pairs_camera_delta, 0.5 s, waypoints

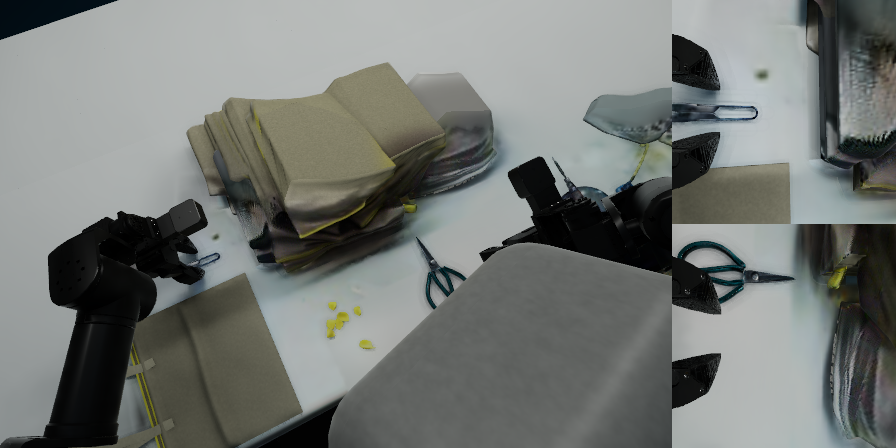R 304 48 783, -11 11 99, 90 -42 15, 40. L -293 80 871, 23 22 95, 41 86 -30, 43. Camera 860, 0 -34 -94

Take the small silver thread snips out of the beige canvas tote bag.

R: position x=+0 y=+0 z=+0 grip=+1 | L: position x=+1 y=+1 z=+1 rotation rx=-0.1 ry=+0.1 rz=+0.2 grip=-36
